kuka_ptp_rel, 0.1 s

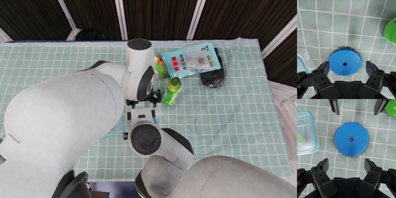R joints 17 -1 18 -160 -27 171 6, 335 15 97, 23 6 -97, 20 -98 -2, 72. L joints -42 19 17 -125 -19 131 -66, 452 17 88, -24 -6 -97, 18 -98 1, 73. Camera 192 -10 842, 37 1 -93, 8 -100 2

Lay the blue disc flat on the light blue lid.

R: PTP_REL {A1 -0.25, A2 -0.02, A3 0.29, A4 -0.01, A5 -0.01, A6 -0.07, A7 0.15}
R: GRIP(72.5)
L: PTP_REL {A1 0.03, A2 0.04, A3 0.04, A4 0.06, A5 -0.01, A6 -0.07, A7 0.05}
L: GRIP(73.1)
